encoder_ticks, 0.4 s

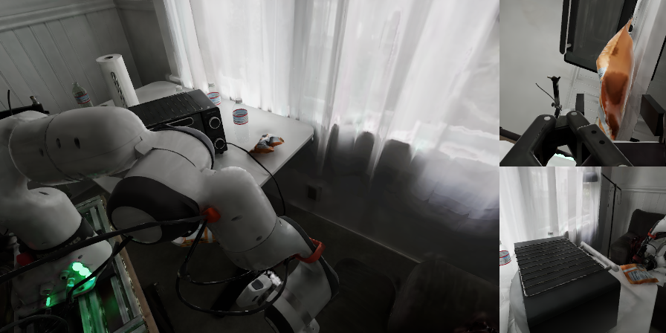R joints -44 76 -5 -84 43 58 88, 333 -116 15, -10 96 25, 18 27 -95, 59. Camera 168 -574 640, 41 65 -63, 81 -58 -7
1544,2918,1992,1097,2535,2705,3051,59

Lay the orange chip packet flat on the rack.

1543,2923,1993,1104,2537,2702,3054,54
